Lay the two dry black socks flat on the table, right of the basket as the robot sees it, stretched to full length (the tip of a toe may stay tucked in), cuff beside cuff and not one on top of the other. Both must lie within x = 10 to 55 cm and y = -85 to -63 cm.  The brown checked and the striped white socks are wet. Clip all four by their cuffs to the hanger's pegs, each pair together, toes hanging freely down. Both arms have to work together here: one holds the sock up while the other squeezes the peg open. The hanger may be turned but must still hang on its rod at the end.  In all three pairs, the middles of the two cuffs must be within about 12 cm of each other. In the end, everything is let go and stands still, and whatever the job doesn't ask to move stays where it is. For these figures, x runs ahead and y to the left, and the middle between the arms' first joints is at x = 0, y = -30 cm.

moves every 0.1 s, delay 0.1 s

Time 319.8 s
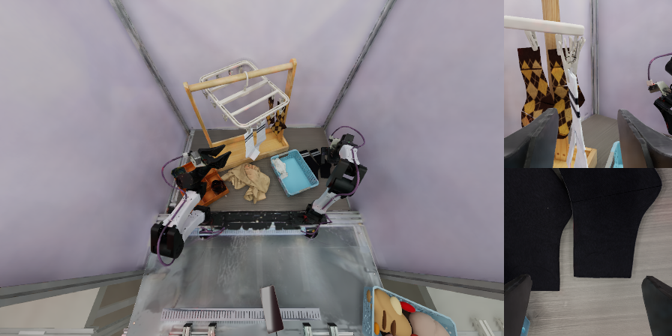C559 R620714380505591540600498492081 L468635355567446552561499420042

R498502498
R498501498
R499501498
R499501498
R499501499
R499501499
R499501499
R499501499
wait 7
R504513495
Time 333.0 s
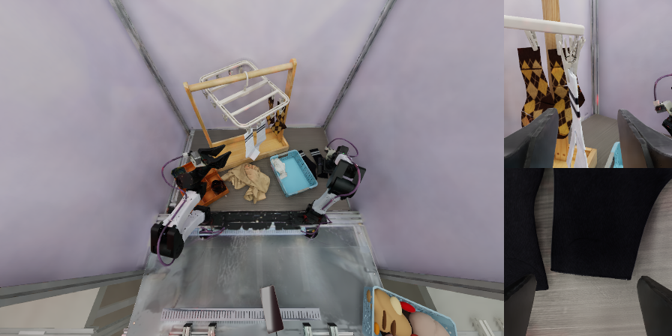C559 R617730369503594534600500492074 L468635355567446552561499421042

R497497479488502499500
R499499481489502498500
R500501484491502498500
R501501489493502498500
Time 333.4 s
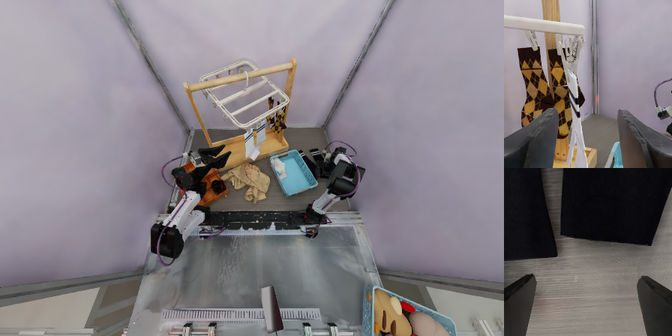C559 R614730362501598522600501492074 L468635355567446552561499421042

R502505493495501498500
R503507497497501498500
R503510499498501498500
R503513499498501498500
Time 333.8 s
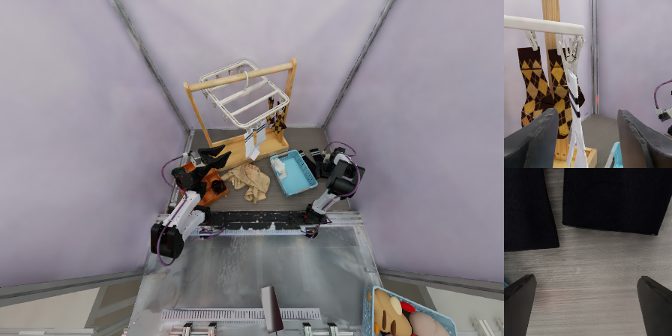C559 R613730360501598518600501491074 L468635355567446552561499421042

R503515500
R504517502
R505516503
R505514502
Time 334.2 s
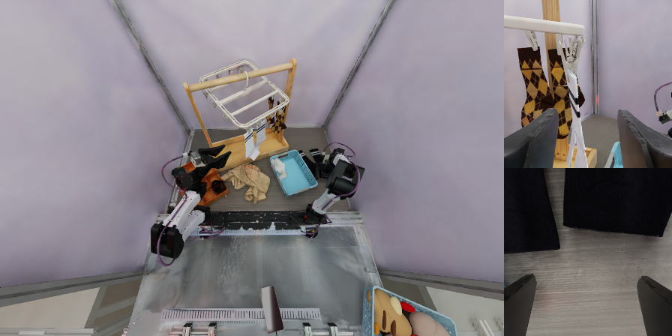C559 R613732359501598518600500491074 L468635355567446552561499421042

R505511502
R504509502
R504509501
R504509501
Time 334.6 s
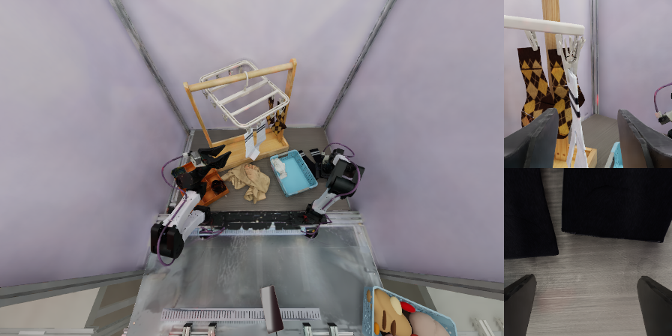C559 R613733360502598518600500491074 L468635355567446552561499421042

R503508500
R502505500
R502502501
hold
